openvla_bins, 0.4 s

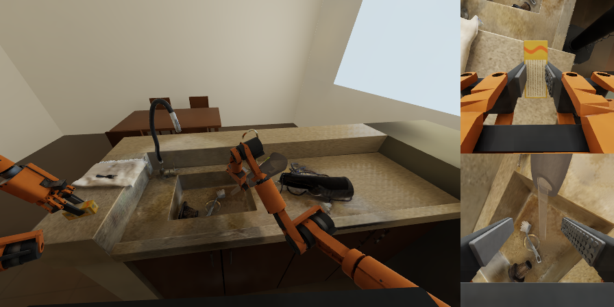R 37 151 776, 6 44 89, 65 66 -37, 72. L -525 191 523, 31 71 63, 36 52 -77, 25. Base. Camera 791, -1 -83 -56

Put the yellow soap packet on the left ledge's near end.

128 128 128 128 128 128 252 127 135 132 128 128 129 70 128 128 128
